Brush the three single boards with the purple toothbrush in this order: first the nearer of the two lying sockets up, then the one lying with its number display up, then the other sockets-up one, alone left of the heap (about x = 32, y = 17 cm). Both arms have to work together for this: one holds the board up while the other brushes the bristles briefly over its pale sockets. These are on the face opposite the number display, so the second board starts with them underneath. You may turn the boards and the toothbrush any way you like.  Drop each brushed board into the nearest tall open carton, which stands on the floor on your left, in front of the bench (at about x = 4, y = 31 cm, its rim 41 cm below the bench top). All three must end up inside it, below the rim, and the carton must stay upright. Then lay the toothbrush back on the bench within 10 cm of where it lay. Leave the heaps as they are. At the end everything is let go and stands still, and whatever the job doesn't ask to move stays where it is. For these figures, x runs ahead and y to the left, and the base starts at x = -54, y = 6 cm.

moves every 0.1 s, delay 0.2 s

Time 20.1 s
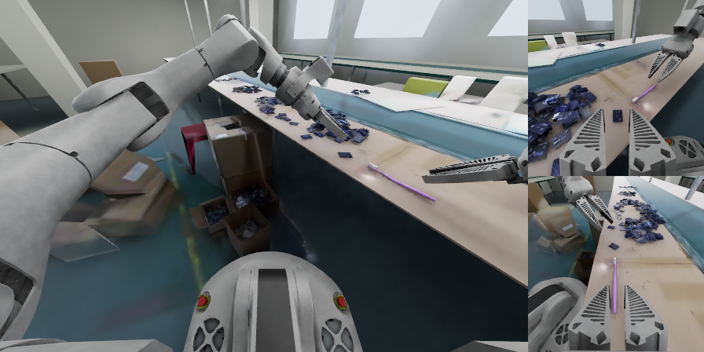C542 R604565320465575557584499554034e626512193 L564557367581559493490501400057e434516317 E500542

R498502500e504516504 L502504499
R496500500 L501503498
R498501500 L500503498
R499503499 L501504498
R500502499 L501504498
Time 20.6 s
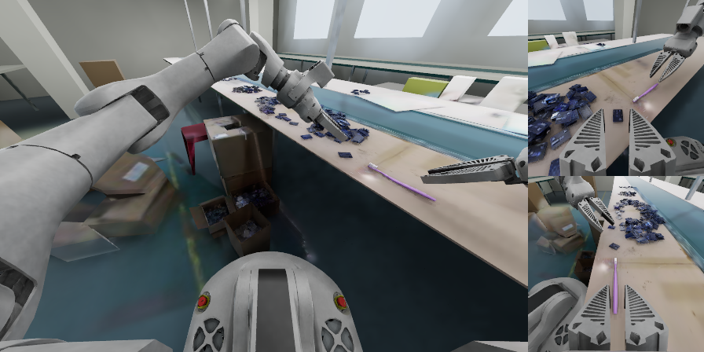C542 R603565320465574557584499554034e626516194 L564559367581559494491501400057e433518317 E500542

R500502500 L501504498
R500502500e502509502 L502504498
R500502500e502509502 L501503498
R499502501 L502503498
R499503500 L502504498
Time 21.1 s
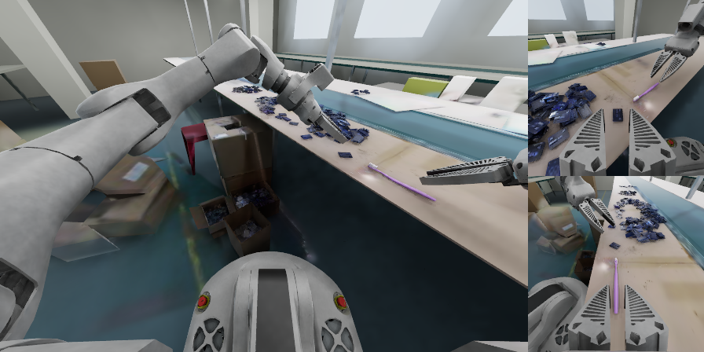C542 R603566320465575557584499554034e627517194 L565561366581559494492501400057e433519317 E500542

R500503500 L502504498
R501502500 L502504498501499500500
R500502500 L503504498
R500502500 L501503498
R500503500 L500503499
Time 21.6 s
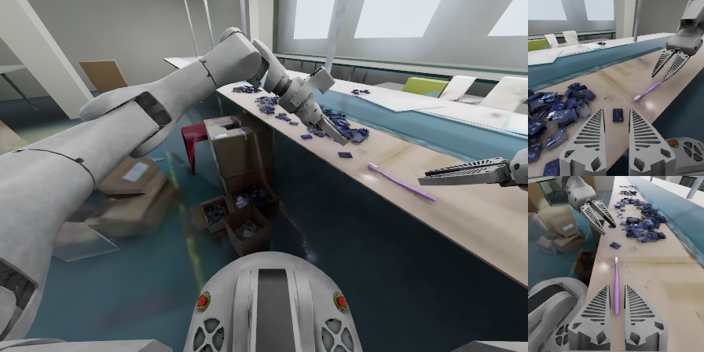C542 R603566320465574557584499554034e627518194 L566563366581559495492502400057e433520317 E500542

R500503501 L501504499
L501503499
R499501500 L502504498
R499502500 L503505498
R499502500 L502504498
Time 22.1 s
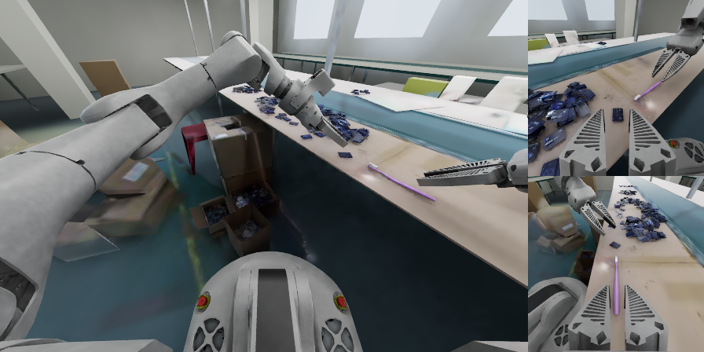C542 R602567321465575557584499554034e627518194 L566564366581558495493502400057e433521317 E500542

R499501500500499500500 L502503498
R499502500 L503503499
R498501501 L502503499
R499501501 L502503499
R499502501 L502505500
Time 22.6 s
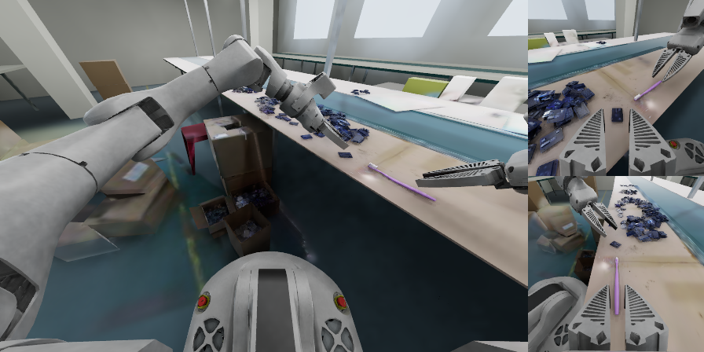C542 R602568321464575556584499555034e627519194 L567565366581558495493502400057e434522317 E500542

L502504500
R499501500 L502504499
R499502500 L503504500500499500500
L502503500
R499501501 L502503498
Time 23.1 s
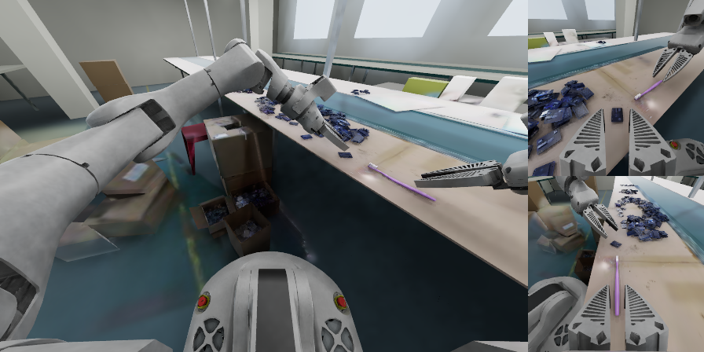C542 R602569321464575556584499555034e627519194 L568567366581558495493502400057e434523318 E500542

R499501501 L502504498
R499501501 L502503498
R499501501 L502503499
R499502501 L503504499
L502504500
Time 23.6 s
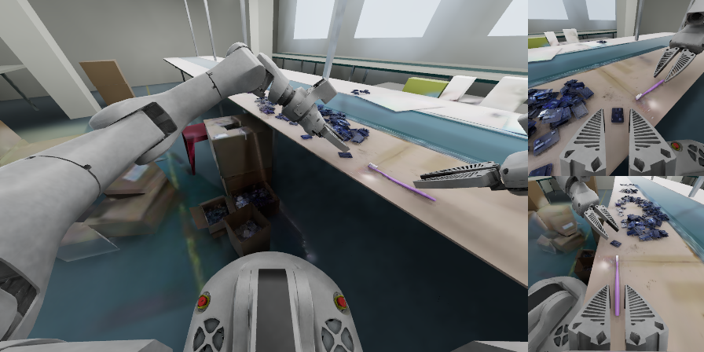C542 R602569321464575556584499555034e627519194 L569568366581558496493502400057e435524318 E500542

R499501501 L502504500
R499502501 L502504500
R499501501 L502503500
R499501501 L502503500
R499501501 L503504500
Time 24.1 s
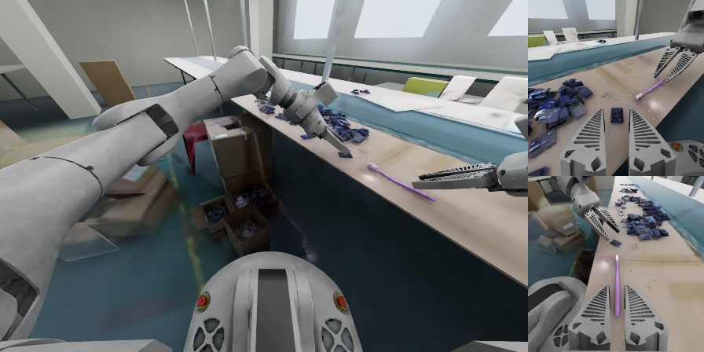C542 R602570321464575556584499555034e627519194 L570570365581558495493501400057e435525318 E500542

R499501501 L502504500
R499503502 L502504500
R498504502 L502504500
R498503502 L502503500
R498503502 L502504500
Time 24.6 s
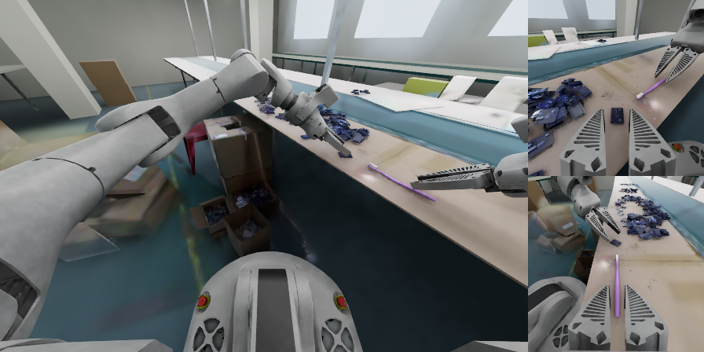C542 R601571321464575556584499555034e627519195 L571571365581558495493501400057e436525318 E500542

R498504502 L503505500
R499503501 L502504500
R499503501 L502503500
R498503502 L503504500
R498503502 L503504500
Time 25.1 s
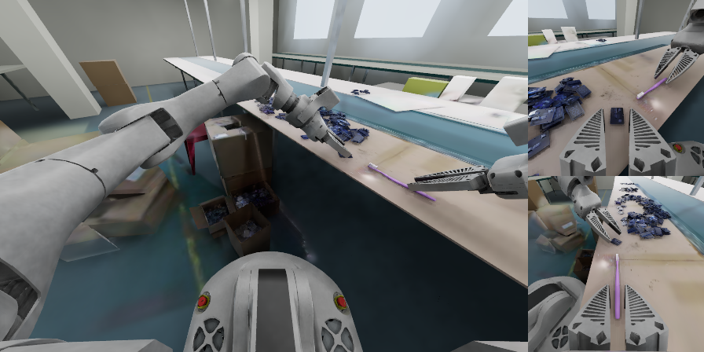C542 R601573322464575556584499555034e628520195 L572573365581558495493501400057e437526318 E500542

R498504502 L503504500
R498504502 L502504500
R499503502 L502504500
R499503501 L501504500
R499503501 L501504500
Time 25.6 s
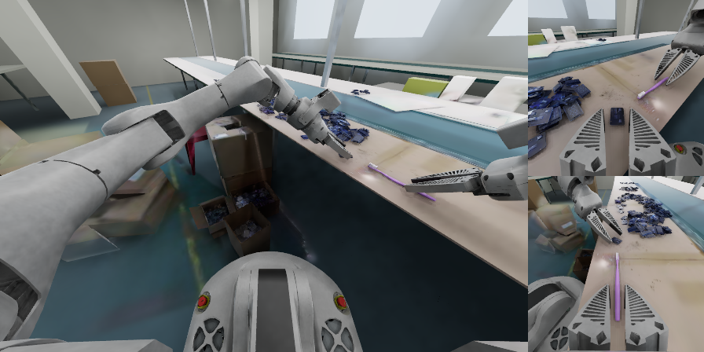C542 R601575323464575556584499555034e628521195 L573575365581558495493501400057e438527318 E500542

R499503501 L501504500
R500503501 L500504500
R500503500 L500504500
R500500500 L500500500
L500500500
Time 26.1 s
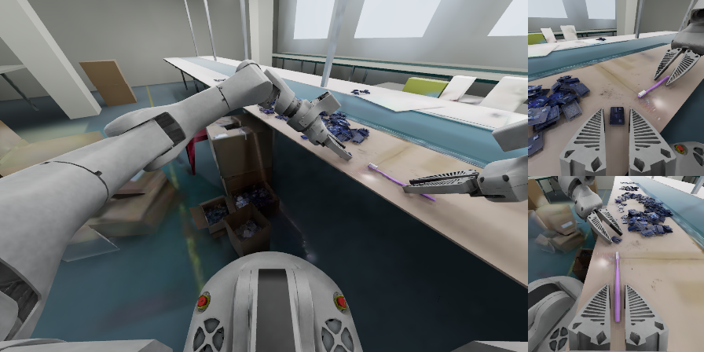C542 R600576323464575556584499555034e628521195 L573576365581558495493501400057e438528318 E500542

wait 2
L500502500
R500501499 L500503500
L500503500
L499503500
L499503500
L499503500
L499503500
L499503500
L499503500
L499503500
R500501500500500500495 L499503500500500500495
R500501500500500500495 L499503500500500500495
R500501500500500500490 L499503500500500501490
R501501500500500500490 L499503501500500501490
R501500500500500500490 L499503502500499501490
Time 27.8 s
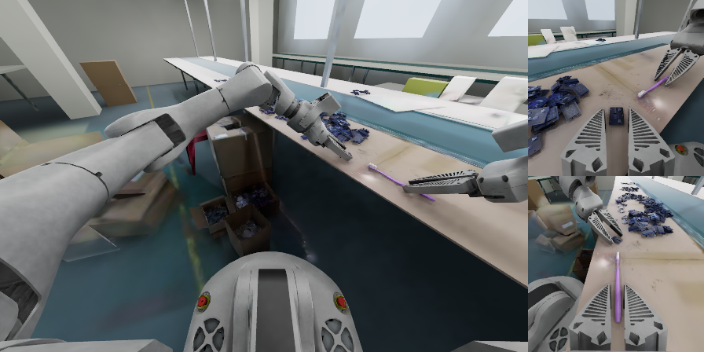C542 R600576323464574556583499555029e628521195 L574576365581558495493502400051e438528318 E500542

R501500500500500500490 L499503502500499500490
R501500500500500500491 L498503502500499500490
R500500500500500500493 L498503501500500501490
R500500500500500500495 L498502502500500501492
R500500500500500500495 L499502503500499501494
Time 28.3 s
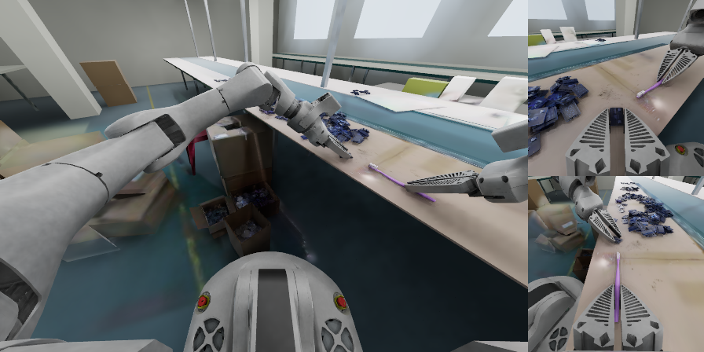C542 R600576323464574556583499555011e628521195 L574576364582558495493502400031e438529318 E500542

R500500500500500500495 L499503502500499500495
R500500500500500500505 L499503502500499500495
L499502501500500501505
L499502501
L499503501
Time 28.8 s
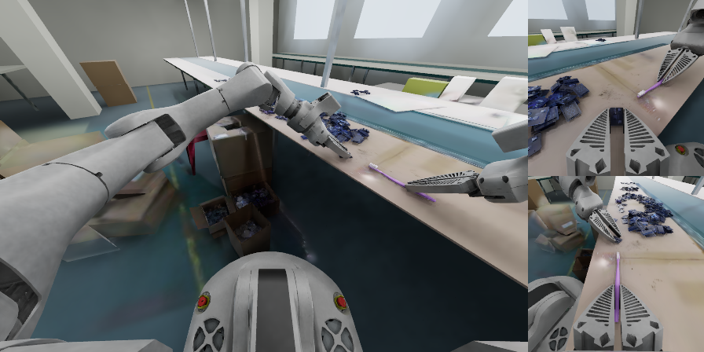C542 R600576323464574556583499555010e628521195 L574576365581558495493502400030e438528318 E500542

L499503501
L499502501
L499502501
L499503501
L498503501
R500490502500501501490 L499492501499499500500
R500481505 L499481501
R495480505503503507491 L501477500493499495500
R490485504505506514491 L502478498487498490500
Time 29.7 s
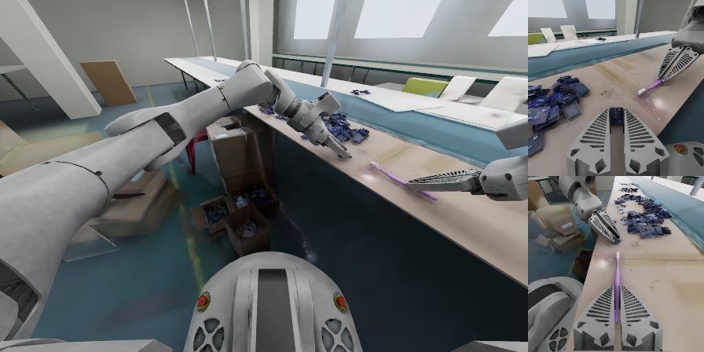C542 R601574324464574557584499554010e627522195 L573575365581558496494501400030e438528318 E500542

R490486505507508516491 L502483499484497488500
R488486506508509515491 L502485498484497489500
R483488506508509515491 L502486499484497489500
R481489505508508515491 L503486498484498488500
R478490505507508515491 L502488498483498489500
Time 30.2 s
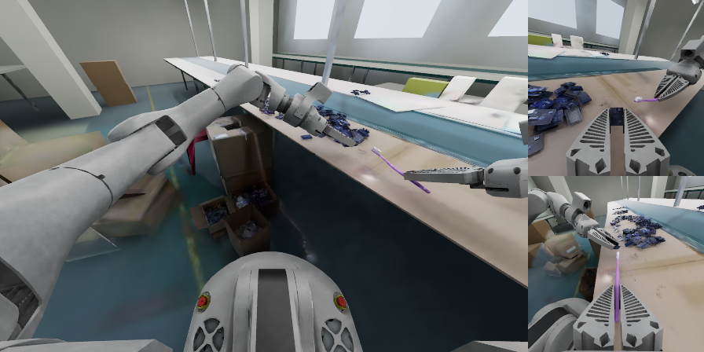C542 R594567326455557569588517544010e623529188 L574564366591540488497478403030e437532318 E500542

R476491506507508515491 L503487498484497489500
R474494506508508515491 L503487498484497489500e501525496
R474494506508508515491 L502490498483497489500
R473493506508508515491 L503492497483498488500
R472494506508508515491 L503491498483498488500
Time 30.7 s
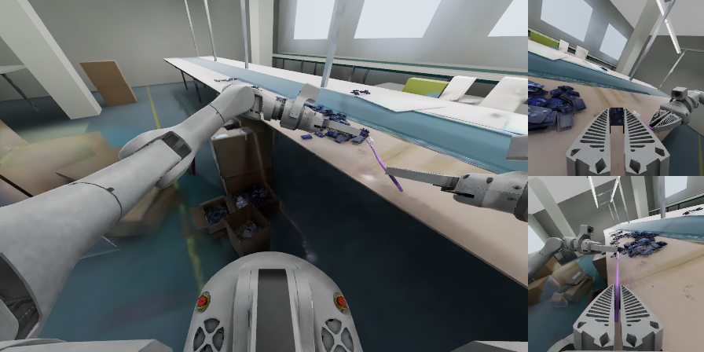C542 R583566328453538580587534535010e614540179 L575557366597520485495455411030e437541317 E500542

R472494506508508515491 L503490499483497489500
R474494507508509515491 L503490498483497489500
R475494508508509515491 L503491497484498489500
R475494508508508515491 L504491497484498489500
R477494508508508515491 L503491498484498489500
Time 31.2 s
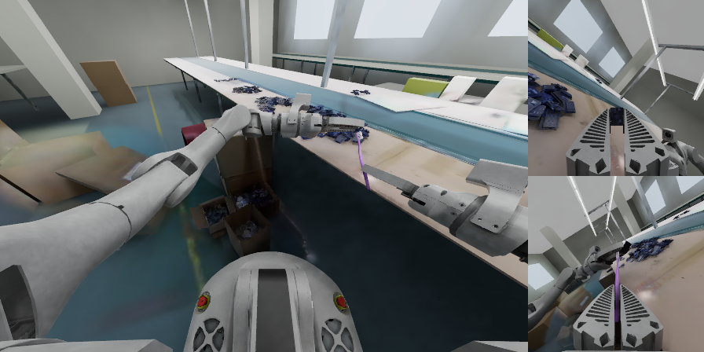C542 R568566331457515589579554529010e598555171 L576551366599496487488434426030e438553313 E500542

R480494509507509515491 L503492497484498489500
R483493510507509516491 L503491497483498488500
R485493510508509516491 L503491497483498488500
R489494510508509515491 L503491497484498488500
R491493510507509515491 L503490497484498488500
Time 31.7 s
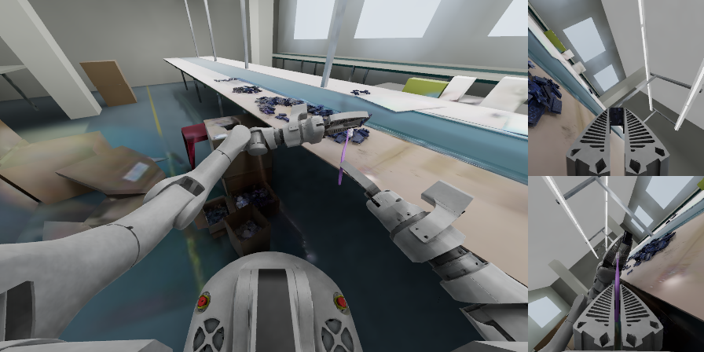C542 R555565334469494595566571526010e576567169 L577546366597474497476419446030e441567307 E500542

R495493511507509515491 L502491498486498490500e514532476
R498493512507509515491 L501492499488498491500e514528477
R505489516506507511491 L502494495491499493500
R510486518504504506491 L501496496494499495500
R510486517502502504491e500519516 L499495500496499496500
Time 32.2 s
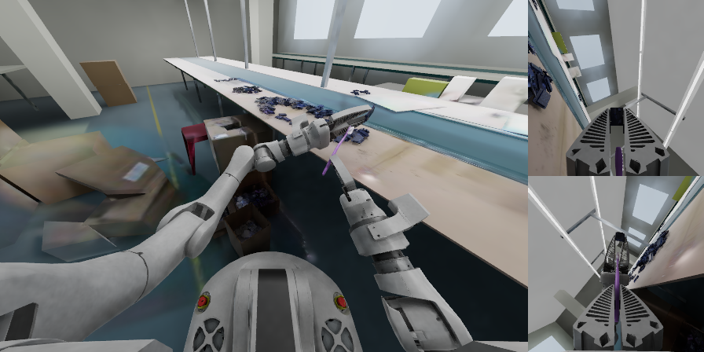C542 R550563339486477596550583527010e556574172 L578542366591459508464413465030e446580298 E500542

R504492510 L499496501498500498500
R504493507 L498497502
R506494508 L498497502
R505494508 L498497501
R504494506 L498497501
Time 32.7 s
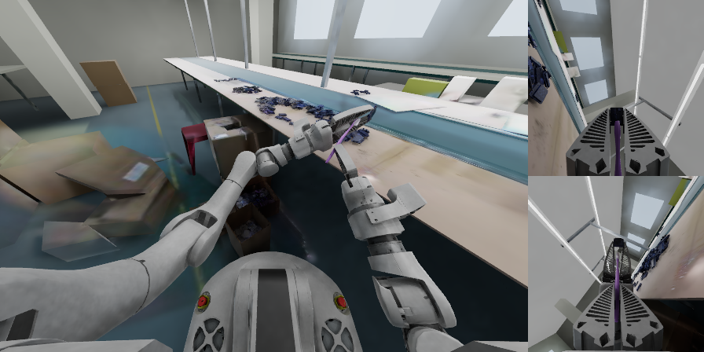C542 R554558345491474596546585527010e554581178 L579541365590457511462413469030e448583295 E500542

R503495504 L499498500
R502496504
R503497504
R503497504
R502497504
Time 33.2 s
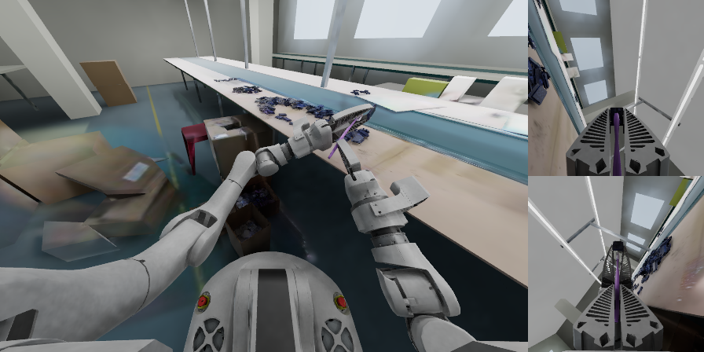C542 R556556348491474596546584527010e556584181 L578541366589456511461413469030e448583295 E500542

R502498503
R501499501
hold
hold
hold
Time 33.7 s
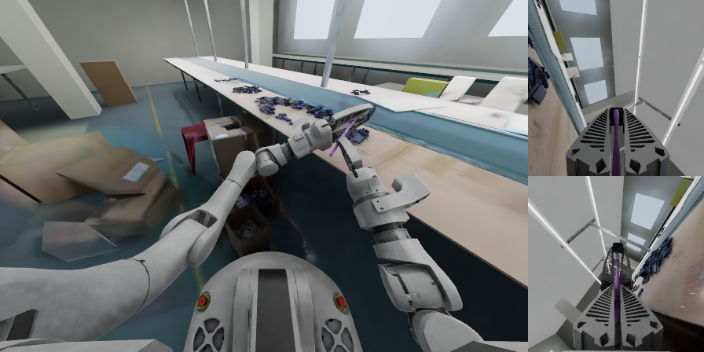C542 R557555349491474596546584527010e557586183 L578541365589456511461413469030e448583295 E500542

R501499499
R503498498
R503499498
R501501498
R501501498
R501501498
R501500498
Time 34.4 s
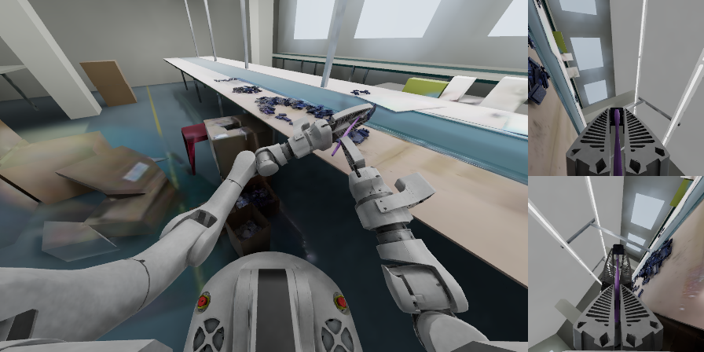C542 R558555349491474596546584527010e557585182 L578541365589456511461413469030e448583295 E500542

R501500498
R501500498
R502500498
R502499498
R501499498
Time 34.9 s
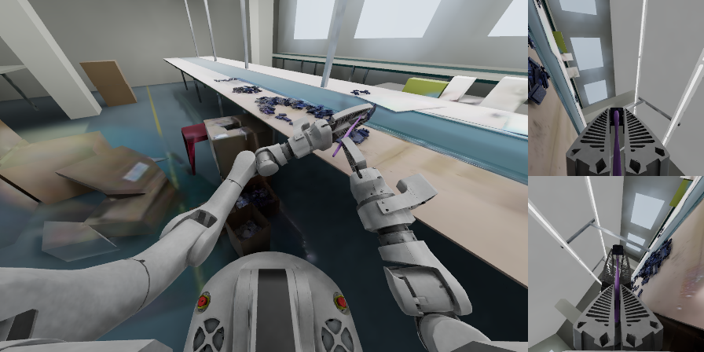C542 R559555348491474596546584527010e557585181 L578541365589456511461413469030e448583295 E500542

R501500498
R501500498
R502500498
R502500498
R500500500
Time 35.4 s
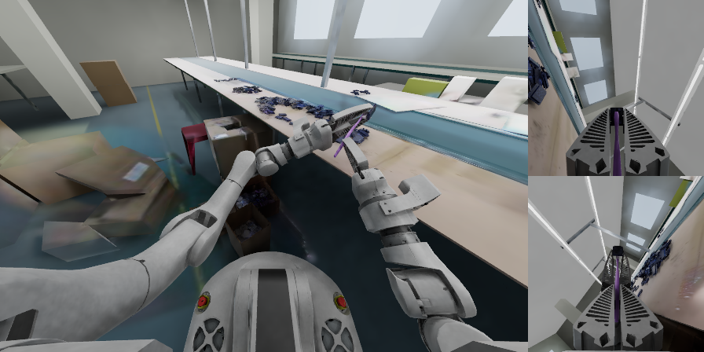C542 R559555347490474596546584527010e558584181 L578541365589456511461413469030e448583295 E500542

R500500500
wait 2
R505498504
R509496509
R510493511
R510491511
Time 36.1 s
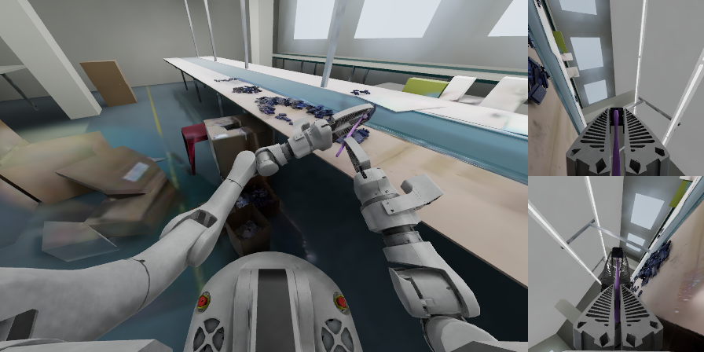C542 R561554348491474596546585527010e559585181 L578541365589456511461413469030e448583295 E500542

R501496502
R492502493
R489506488
R490507487
R499501496
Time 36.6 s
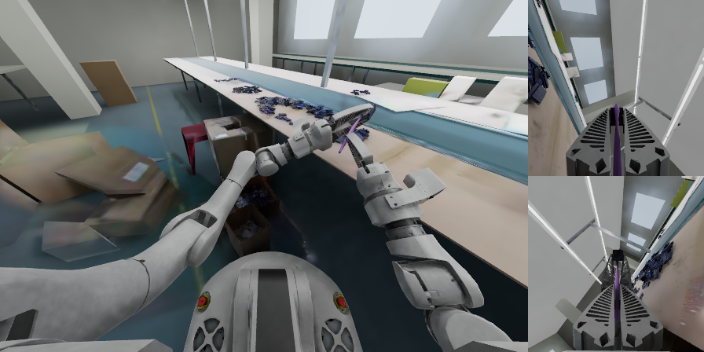C542 R562553349490474596546584528010e560587184 L578541365589456511461413469030e448583295 E500542

R508495505
R511491510
R509489511
R501497503
R494505494
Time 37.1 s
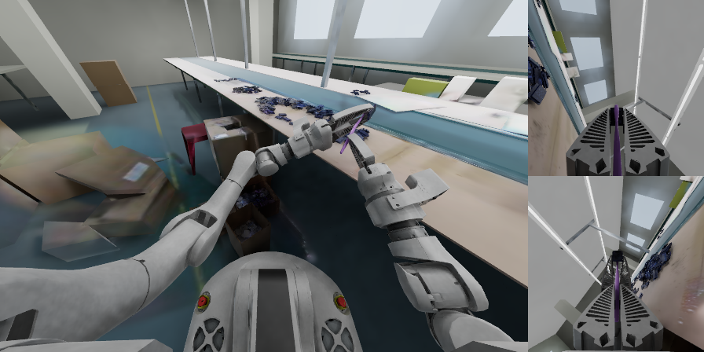C542 R563552349491474596546585527010e560586183 L578541365589456511461413469030e448583295 E500542

R492512490
R493514490
R496510493
R504501501
R509494507
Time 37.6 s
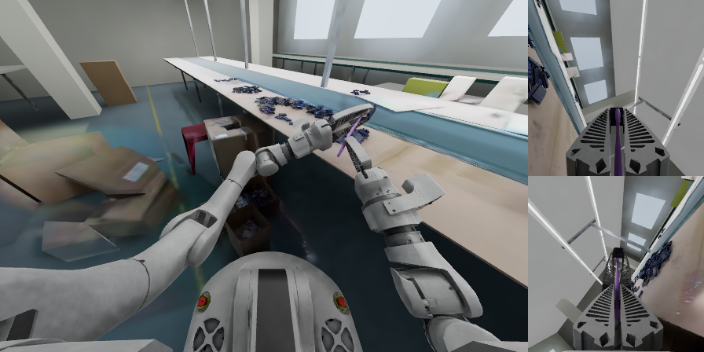C542 R560554347490474596546584528010e559585181 L578541365589456511461413469030e448583295 E500542

R508491509
R506490508
R503494504
R501497501
hold
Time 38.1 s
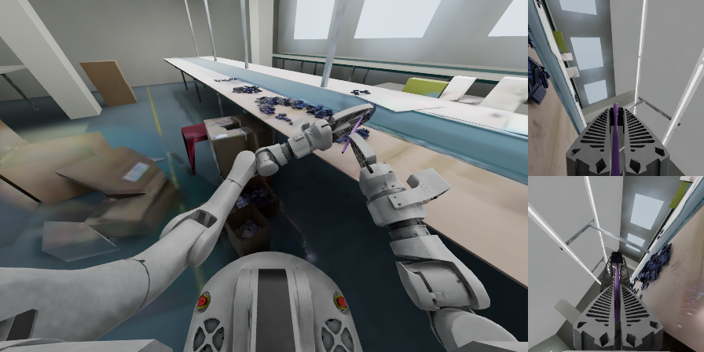C542 R564552349491474596546585527010e560587183 L578541365589456511461413469030e448583295 E500542

hold
R490506496
R480512491
R478518486
R479520482
R480521479
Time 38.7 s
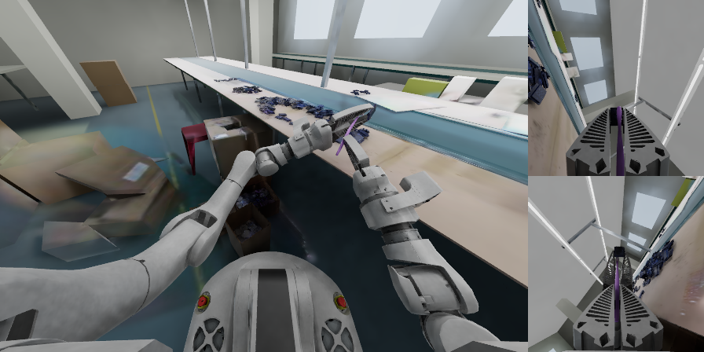C542 R558554347490473596546584528010e558584181 L578541365589456511461413469030e448583295 E500542

R481522478
R488517485499500498491
R496511491498500496491
R499505495498499492491
R500503496498498490491
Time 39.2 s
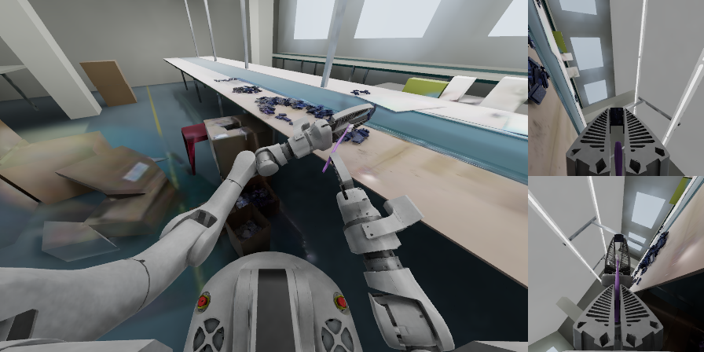C542 R549562339489474596547584528010e552574173 L578540365589456511461413469030e448584295 E500542

R500503497498498489491 L494505500501499502500
R500503498498498489491 L488509500502498504500
R501502498498497490491 L479516499504497507500
R502502498498497490491 L474521498506497509500
R503502499498497490491 L470524498506497510500
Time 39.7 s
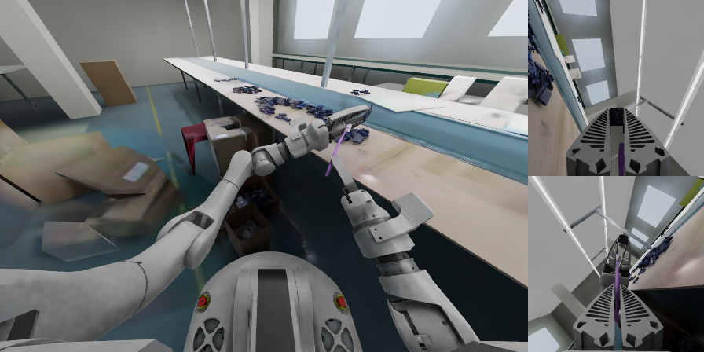C542 R550563337483479596560575527010e558573171 L575542366591459512465413466030e444584293 E500542

R503501499498498490491 L471527498506497511500
R503501499498498490491 L471527497506497511500
R505501499498498489491 L472527498506496511500
R505501499498497489491 L472527498506496511500
R505501499498497490491 L472528497506497511500
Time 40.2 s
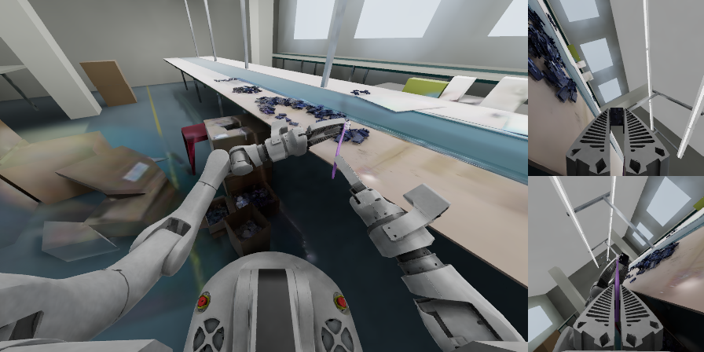C542 R553563337476486596572564527010e567572170 L560552366595473514482413455030e431586289 E500542

R506501500498497490491 L472529498506497511500
R507501500498498490491 L472528498506497510500
R507501500498498490491 L472527497506497510500
R508501500498497490491e527492502 L472528497506497511500
R508501500498497490491e529491503 L472528497506497511500
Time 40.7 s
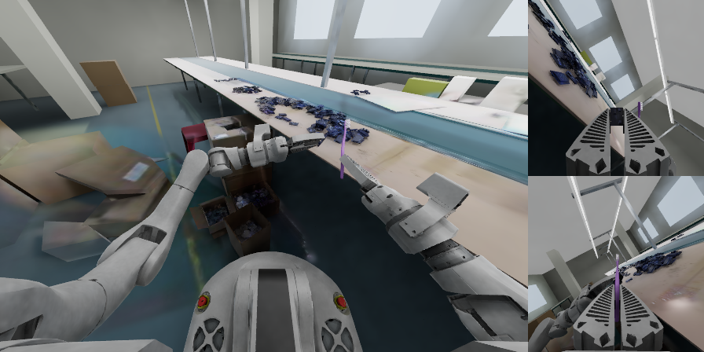C542 R557562337470493595582550529010e576571171 L546564366598488518500417445030e419585283 E500542

R507502500497497490491 L472528497506496511500
R509503501497498490491 L473529497506496510500
R508502501498498490491 L473529498506497510500
R509501501498498490491 L473528499506497510500
R510501501498497490491 L473527500507496510500
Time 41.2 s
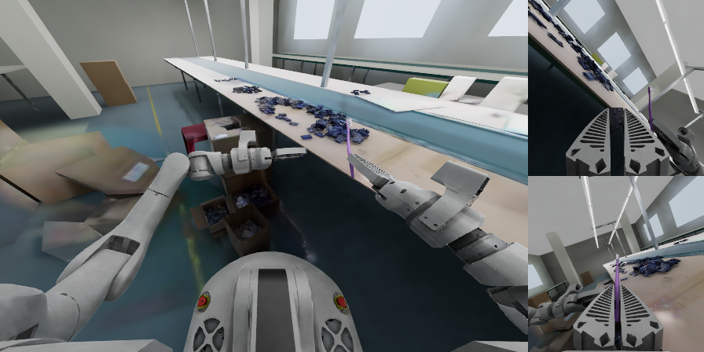C542 R563562338466503594589534531010e590567173 L531578365597505524520426436030e407583274 E500542

R510502501498497490491e524486505 L474528499506496510500
R511503500497497490491e523484504 L474529498506496510500
R511503500497498490491 L473529498506496511500
R510504501498498490491 L474529497506497510500
R511503501498497490491 L475529497506497510500
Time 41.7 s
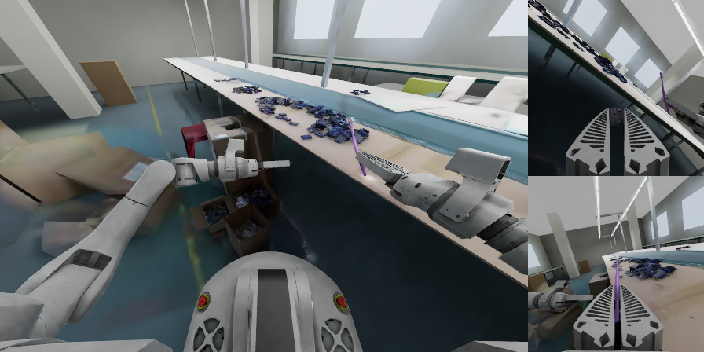C542 R568561338464511593592520533010e599563175 L519590365593517532535438430030e399580266 E500542

R512502501498497490491 L475529498506496510500
R511503501497498490491 L475529497506497510500
R511503501497498490491e517484506 L475530497506497510500
R511503501498497490491 L475530498506496510500e493497480
R511504501498497490491 L477530497506497510500e494498480
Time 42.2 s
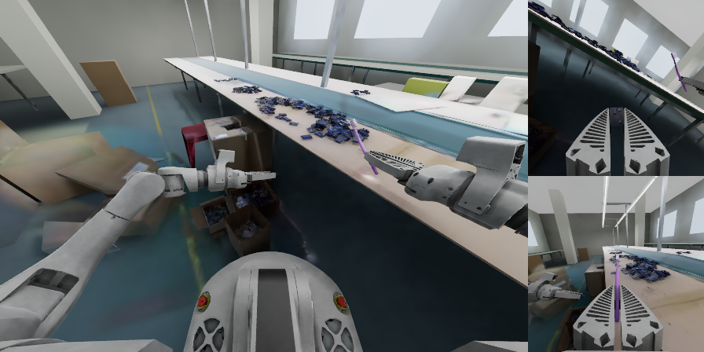C542 R574561339464520591593504536010e607558178 L506603365587528540549453426030e393576257 E500542

R512504501498498489491 L478530495505497510500
R512504501498498489491 L477529496505497510500
R512504500497498490491 L477531497506497510500
R512504500497498490491 L477531497506496509500
R511505501498498490491 L477531497506496509500
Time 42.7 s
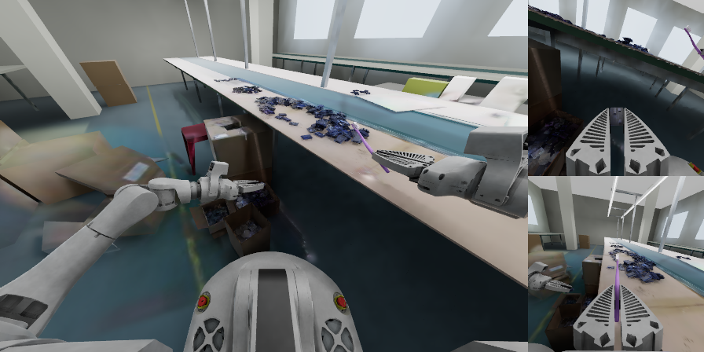C542 R580561340464529589591488540010e613552182 L494617365578538549560471426030e389574248 E500542

R511505501498498490491 L479530496505497509500
R507504500498498494491 L488519497503498506500
R506504500499499494491 L489516498502499505500
R507504500499499493491 L488517499503499505500
R505503500499499494491 L487518499503498504500
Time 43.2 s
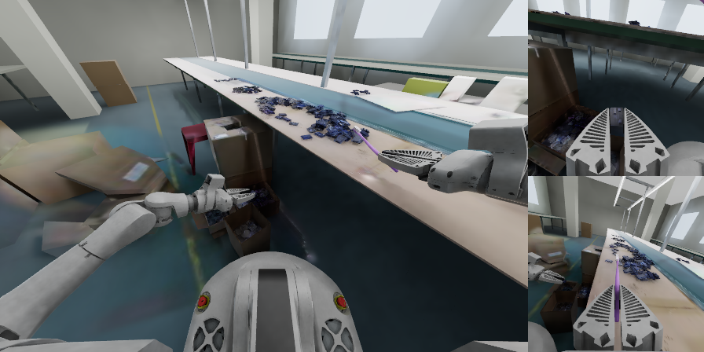C542 R584562340466537587587476544010e617548184 L485629364570544557567486427030e388573241 E500542

R504503500499499496491 L491514498502499503500
R504503500499499497491 L493512498
R504503500499499497491 L494511499
R504502500499500497491 L495510498
R504502500499500497491 L496508498
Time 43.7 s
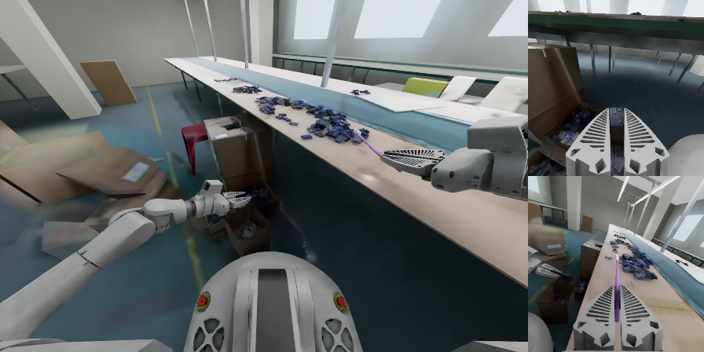C542 R586563340468540586584470545010e619546185 L480635365567545559569493428030e388572239 E500542

R503502500 L496507498
R502502500500500498491 L497506499
R503502499500500498491 L497506499
R502502499499499498491 L497506499
R502502500 L497505499
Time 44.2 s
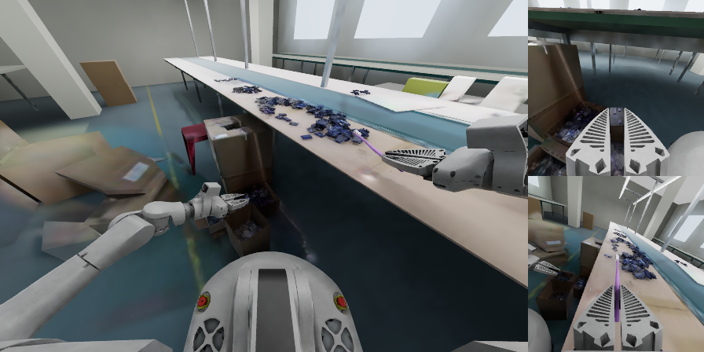C542 R587563340469542585583467546010e620545186 L478638364567545559569493428030e388572239 E500542

R502502500 L499504499
R502502500 L500503499
R502501500 L501502499
R502501500
hold
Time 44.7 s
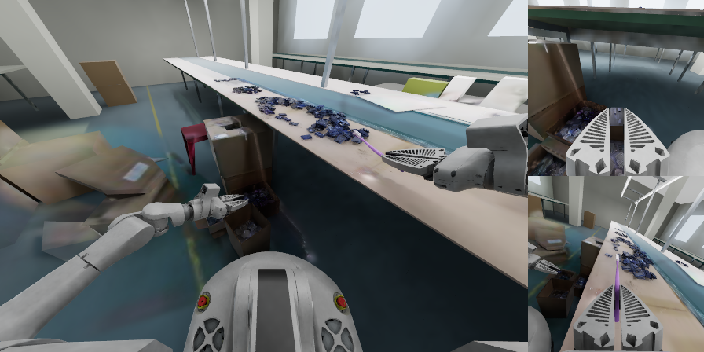C542 R587563340469543585582467547010e620544186 L477639364567545559569493428030e388572239 E500542

hold
hold
L502489501500500500528
L504477503500500500528
L508460505499500500518
L511450507
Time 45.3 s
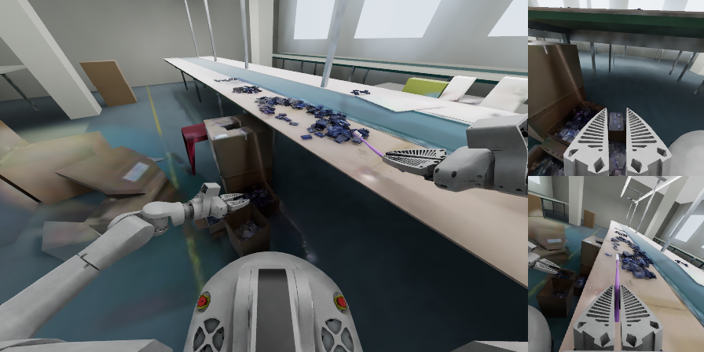C542 R588563340469543585582467547010e620544186 L478636365567545559569493428047e387572239 E500542

L514444509500502501500
L516445510500504502500
L518445514501506503500
L518444517501506503500
L521443519501506503500e504491545
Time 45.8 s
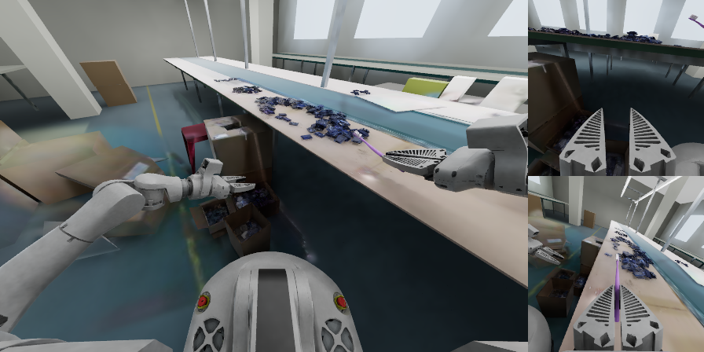C542 R588563340469543585582467547010e620544187 L485609369569547556566492425057e386566249 E500542

L523443521502506503500e508490550
L528443522502507502500
L528444524502507502500
L531445526502508502500
L535447526502508502500
